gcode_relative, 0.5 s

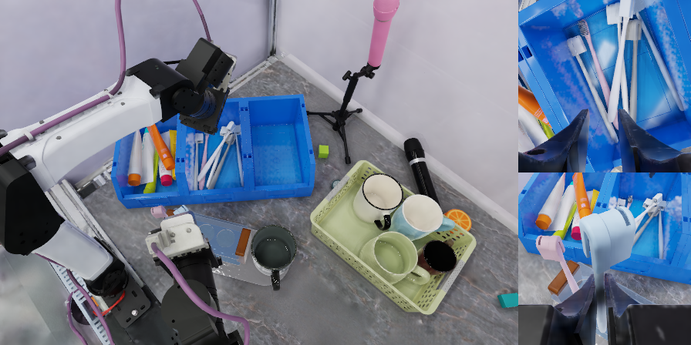R 185 219 214, 45 88 -14, 89 -45 3, 7. L 362 394 165, 43 36 -83, 46 -88 -14, 22. Camera 145 -3 767, 32 33 -89, 73 -69 0

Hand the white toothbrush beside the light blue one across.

T1 G91 G1 X5.8 Y15.7 Z-10.5 A0.0 B0.0 C0.2 S0.0
T2 G91 G1 X-1.1 Y0.3 Z-57.4 A-3.5 B6.9 C0.6 S22.7
